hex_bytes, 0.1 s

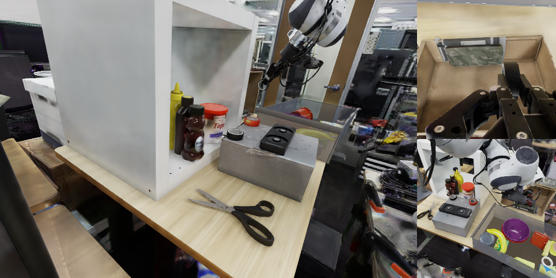R 262 101 894, -43 84 32, -62 -2 -78, 18. Camera 313, 4 40 91, 100 -10 0

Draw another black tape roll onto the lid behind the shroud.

8548747D27EF8517F1FF8
